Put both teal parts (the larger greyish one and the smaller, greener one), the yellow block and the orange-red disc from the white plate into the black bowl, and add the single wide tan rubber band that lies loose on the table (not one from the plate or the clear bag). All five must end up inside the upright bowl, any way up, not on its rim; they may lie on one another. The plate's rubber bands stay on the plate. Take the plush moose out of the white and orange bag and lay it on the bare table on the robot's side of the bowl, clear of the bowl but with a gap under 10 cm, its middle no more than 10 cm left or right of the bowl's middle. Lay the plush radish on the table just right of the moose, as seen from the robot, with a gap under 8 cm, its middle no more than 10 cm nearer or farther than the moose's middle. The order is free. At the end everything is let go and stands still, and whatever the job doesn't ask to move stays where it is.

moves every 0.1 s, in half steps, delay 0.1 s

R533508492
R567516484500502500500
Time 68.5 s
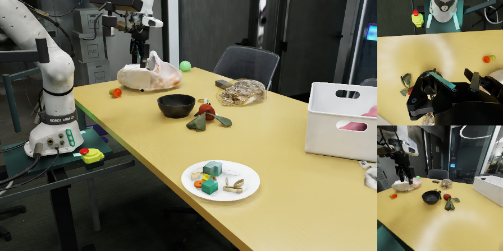C523 R449584605488599495448498586083e361488546

R620530471501532497500
R662540460500562496500
R680548455499592494500
R681552456497610495500
R670552465496618493500
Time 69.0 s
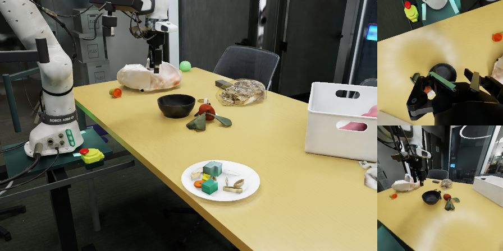C523 R472590597492600500483498599083e372486553

R661548475496624493500
R659548478496626493500
R661550477496626493500
R668560473497620495500
R675570469495612496500
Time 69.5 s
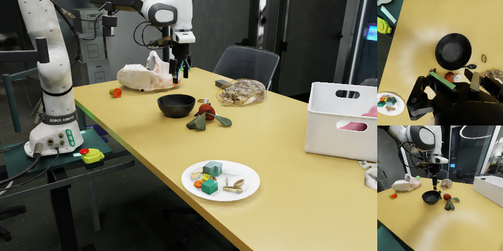C523 R500599591499600501557499582083e394487562

R653578472497578499500
R631582478498546501500
R587560490501524502500
R553536499501512502500
R528510504500508500500
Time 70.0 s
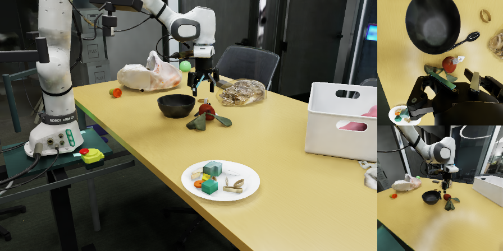C523 R520613587499600499580501561083e413493567

R515494505502506499500
R509490504
R505492504
R501496502
hold
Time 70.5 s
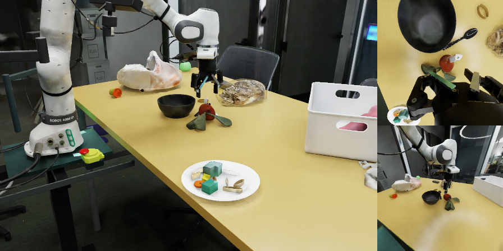C523 R522612587501600500581500559083e415495568

hold
hold
hold
hold
hold
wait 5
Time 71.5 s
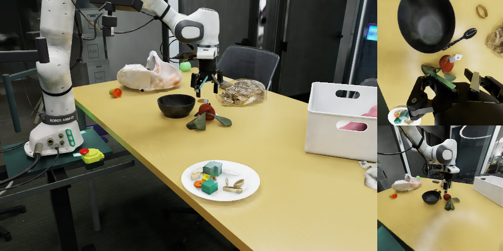C523 R522612587500600500581500558083e416495568

hold
R496514500500496500500
R492530498500492500500
R492560498500492500500
R495588499500492500500
R501600502501494497500
R505602501500496496500
R508574502501496495500
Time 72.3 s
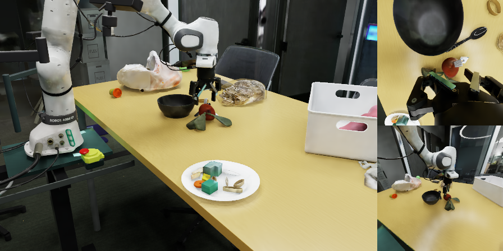C523 R520624586497600499581503559083e419497569

R509542504501496495500
R509516504501494495500
R509502507503494494500
R510498506503494494500
R509498507503496494500
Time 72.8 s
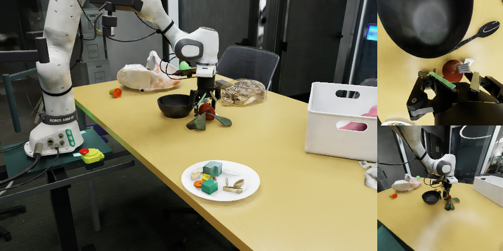C523 R520629586498600499580502560083e423499570

R505500504502496496500
hold
R497502502
R496502500
R496502500
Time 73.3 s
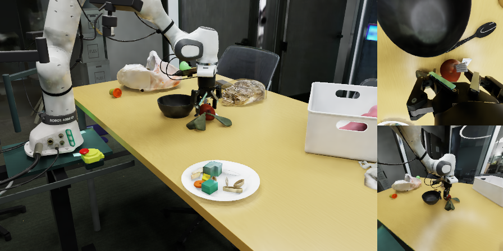C523 R521629587500600500579500561083e423499570

hold
hold
hold
hold
R500498500500500500460
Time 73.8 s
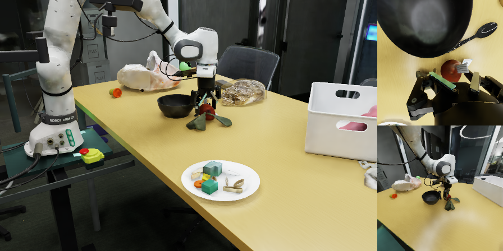C523 R521630587499600500579500561083e423499570

R500496500500500500460
R500498500500500500460
R499498498500500500460
R499500498500500500460
R497500499500500500460
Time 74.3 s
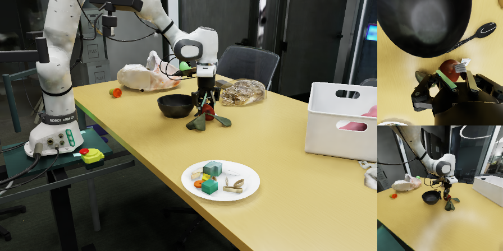C523 R521629587500600500579500561056e423499570

R497500499500500500460
R500500500500500500460
hold
R498472497
R494442494
R462424460
R427416423
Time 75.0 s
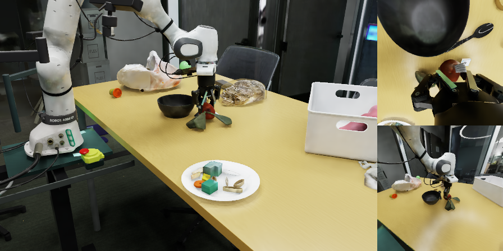C523 R521625587501600501579499561056e419497568

R391428386
R368444362498496504490
R355464353496494505490
R351480353495494503490
R363502365497496502490
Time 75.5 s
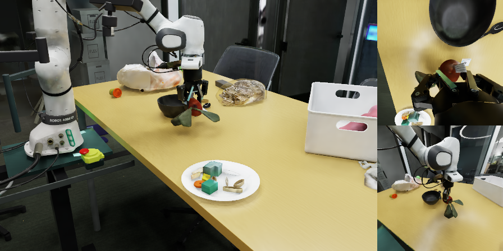C523 R502617564499600501579500561056e402489561

R375518379
R416538417
R452552450496496498490
R482556478495496496490
R501558490495496499490
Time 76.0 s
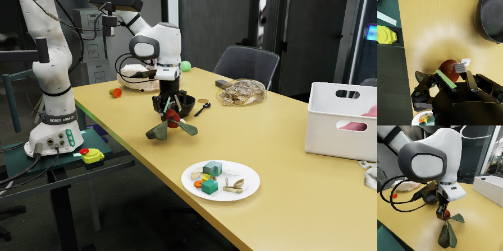C523 R485622549499600502579499562056e391486555

R510542489
R516528491
R518514492
R519504493
R519500493
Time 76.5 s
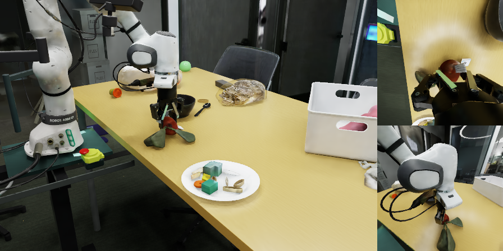C523 R483628548499600501578500563056e395487556

R519500493
R519500493
R515502494
R510502494
R504502495
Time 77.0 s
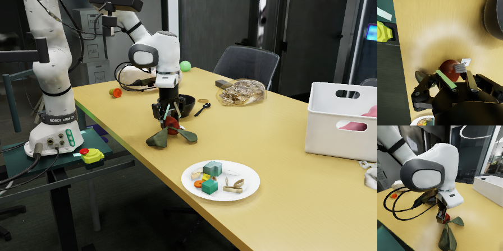C523 R486628548500600501578500563056e396487556

hold
hold
hold
hold
hold
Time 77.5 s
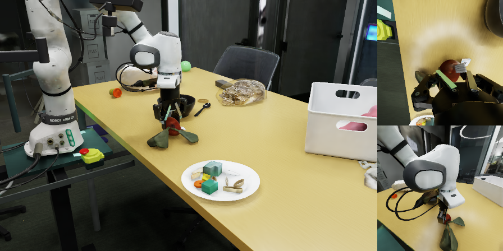C523 R486629547499600500577501563056e397487556

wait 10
R497500502
R497500502
R497502502
hold
R498500501500500500526
R498500501500500500526
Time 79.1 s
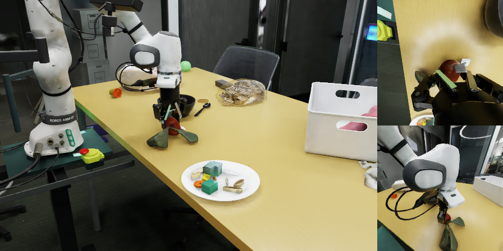C523 R486628548499600500578501563056e397487556

R498500501500500500526
R500498500500500500521
R500464500500500500512
R500430500
R512392472
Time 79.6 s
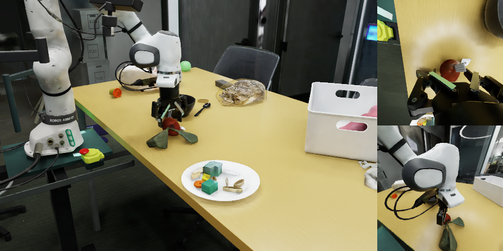C523 R485626548498600500578501563082e394487555

R524366446
R541388392501522497500
R553420346501542497500
R561464316500568500469
R569496306499586503469
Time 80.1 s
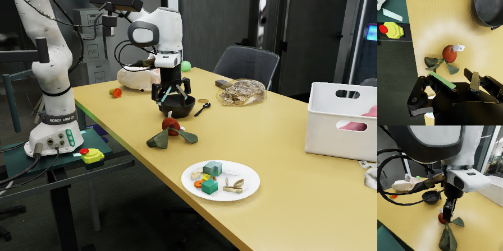C523 R490606530502600500587498549080e387486552

R579518312500604504471
R587530317500614504481
R592540318500620504490
R593544315500622504500
R593548311502616503500
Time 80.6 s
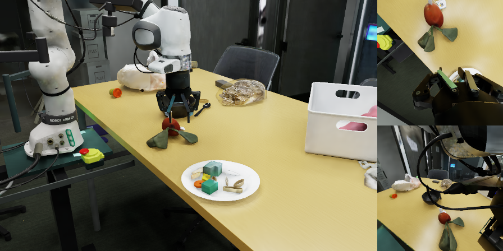C523 R499606496502600500598498479051e403491549

R594552308502612503500
R594560308502594503500
R595570310500578504500
R586580338500548504500
R577590367500526504500
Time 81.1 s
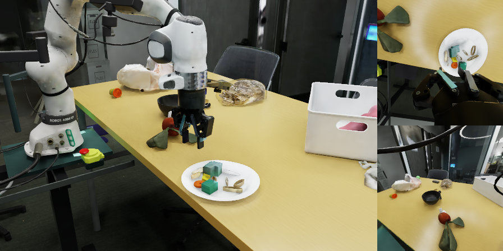C523 R510611463501600499569499428051e425503542

R561578418502510503500
R549558457
R539538484
R533524497
R528518500504498495500
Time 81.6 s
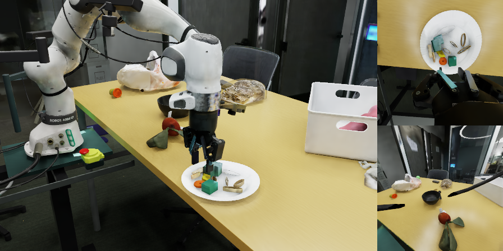C523 R514618453498600498566500425051e436514536

R522520498504500495500
R517524497
R510522497
R504516495
R502506496
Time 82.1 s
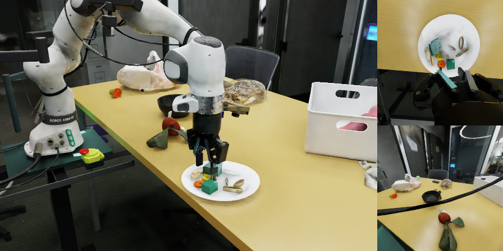C523 R517621453499600500565500424051e437516535

hold
R501494502
R501494502
R498496504
R498496504
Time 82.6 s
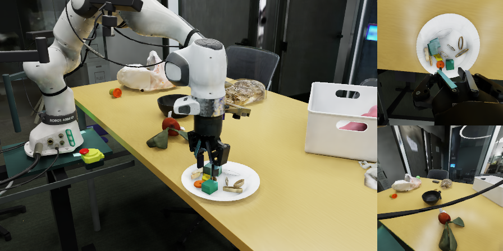C523 R518621452500600499566500425051e438517534

R498496504
R497496502
R498496504
R498496504
R497498502
R495498503
R495500503
R495502503
R495502503
R497502502
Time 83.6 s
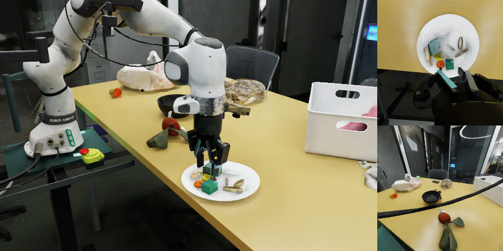C523 R517621453500600500566500425051e438517534

hold
hold
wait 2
R510518494500488500500
R519534484500478500500
R518548483500482500500
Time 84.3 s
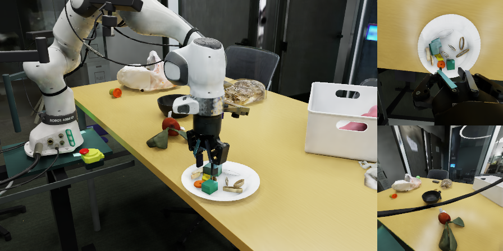C523 R517621453500600500568500427051e437517534

R516556479500488500500
R515560477
R515558477
R517544478
R517530478
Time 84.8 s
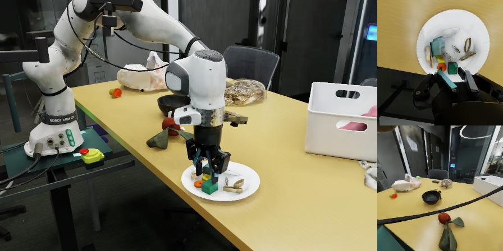C523 R517630454499600501573501432051e439520533

R516518479
R515516482
R515516482
R513516483
R509516488
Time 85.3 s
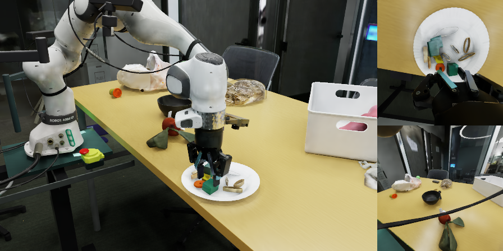C523 R519630452500600500573500432051e440521532

R503514494
R501504497
R503492501
R503486501
R499484503
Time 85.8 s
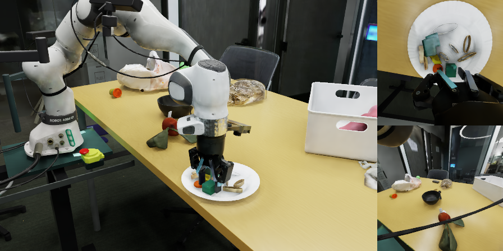C523 R520633451500600500573500432051e442524531

R496490505
R493492504
R491494505
R491494505
R492496507
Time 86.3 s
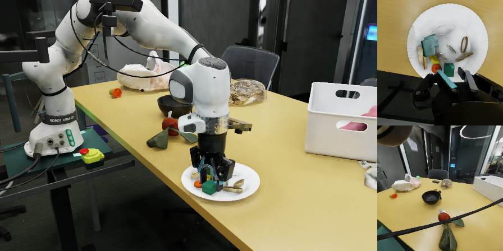C523 R520632450500600500573500432051e441524531

R491498508
R491500508
R492502507
R496500505
R499500505
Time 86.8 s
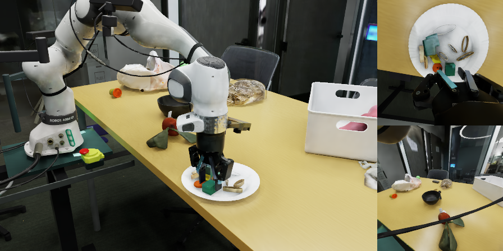C523 R519632451500600500573500431051e441523531

hold
hold
hold
hold
hold
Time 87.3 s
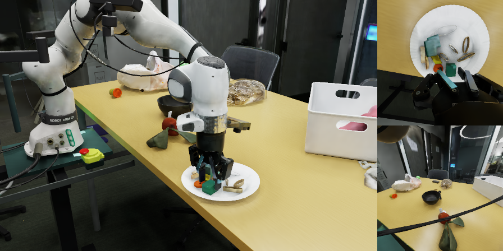C523 R519632451500600501573500432051e441523531

hold
hold
R498500497498502501460
R498500497498502501460
R498500497498500501460
R501500497498500501460
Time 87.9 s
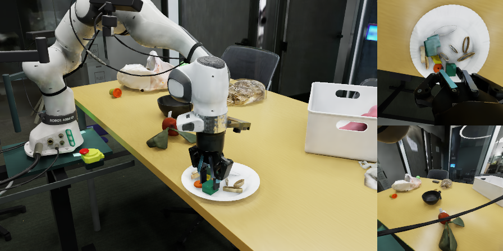C523 R519632451500600501573500432035e441523531

R502500499498500501469
R502500499498500501470
R501500497500500500470
R499502498500502500470
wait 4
R501472497
R501444497
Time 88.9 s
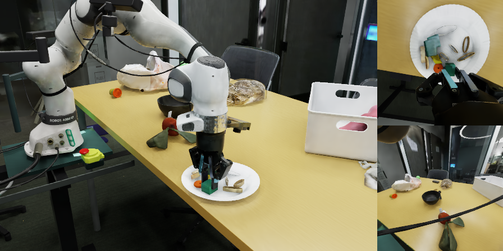C523 R519632451500600500573500431029e440522532

R501414502
R500394507
R494400557
R485416601
R475440651
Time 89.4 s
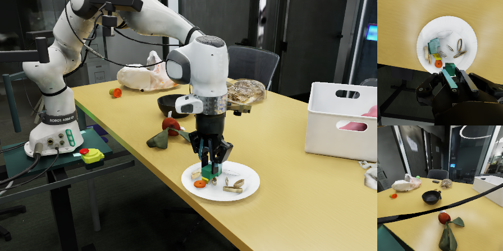C523 R519616454501600500572499431029e436515536

R464456684501496502490
R457466695500494500490
R454468694499492498490
R451470689498490497490
R451470684499488494490
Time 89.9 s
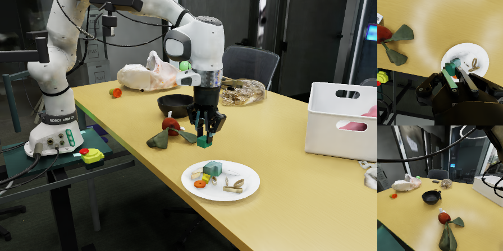C523 R516611485497600501574503433029e425502548

R452470683499486494490
R454472682500486493490
R459474682499484491490
R463474682499484491490
R465476681499484491490
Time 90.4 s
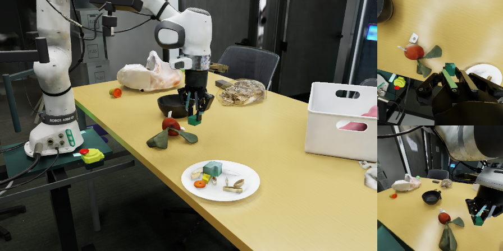C523 R508608520496600501580504440029e408491555

R467478677499484491490
R471482675499486491490
R471484672499486491490
R474490673499488491490
R476494672499488491490
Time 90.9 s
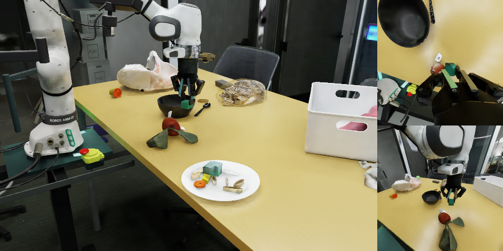C523 R500606559496600501586504449029e396487557

R478502671499492491490
R479508670498494492490
R484524662499496494490
R487540656499498494490
R499560609500500493490
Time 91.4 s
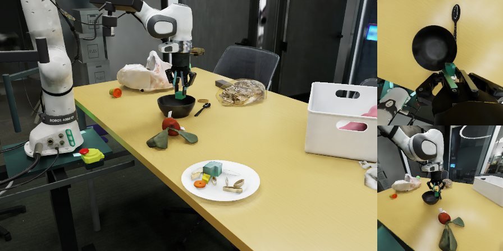C523 R493608592497600500589502454029e394487561

R509580571501502495490
R518586531
R523586512
R526580508502504496490
R524576509504504495490
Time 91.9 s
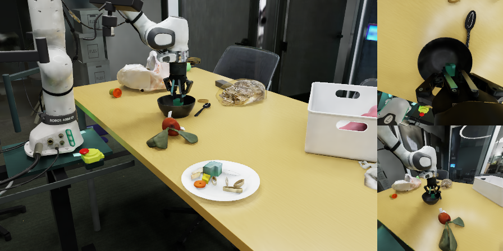C523 R491623600498600498589501454029e401489567

R524552509504504495490
R521530508505502497490
R521510508505502497490
R522498510504502495490
R524496509504500495490
